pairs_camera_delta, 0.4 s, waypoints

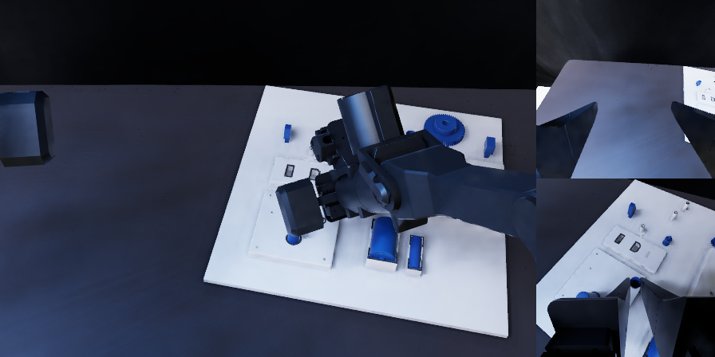R 89 19 836, -23 6 97, 93 -28 24, 9. L -284 -50 609, -7 -18 98, 100 -6 6, 86. Camera 723, 0 -65 -76

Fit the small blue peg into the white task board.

R: position x=-15 y=+20 z=+13 rotation rx=+0.0 ry=-1.3 rz=-1.5 grip=-7 | L: position x=+0 y=+0 z=+0 rotation rx=+0.0 ry=+0.0 rz=+0.0
